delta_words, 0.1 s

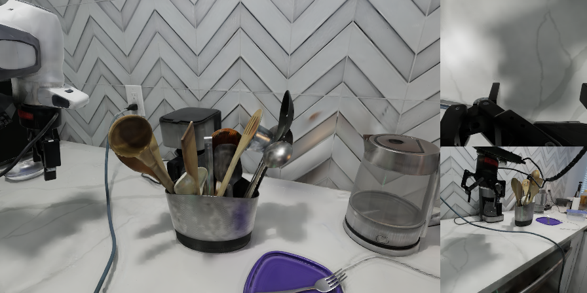R -417 260 515, -23 97 -1, -70 -16 69, 87. Camera 436, -1 38 93, 100 2 0

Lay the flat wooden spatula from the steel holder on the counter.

R right 12 up 22 near 5 tipaway 1 cw 3 tipright 2
